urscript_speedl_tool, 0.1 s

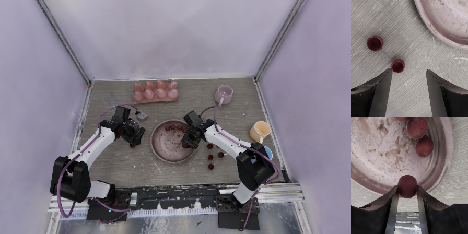R 62 918 374, -19 95 25, 86 28 -43, 30. L -206 904 397, 35 88 32, 77 -8 -63, 55. Camera 1002, 0 86 50, 100 0 0

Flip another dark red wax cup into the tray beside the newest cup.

speedl(in_tool([-0.006, 0.006, 0.028, -0.34, 0.15, 0.06]), a=5) # right
rq_move(188) # right
speedl(in_tool([-0.017, -0.032, 0.033, 0.16, -0.35, -0.08]), a=5) # left
rq_move(98) # left
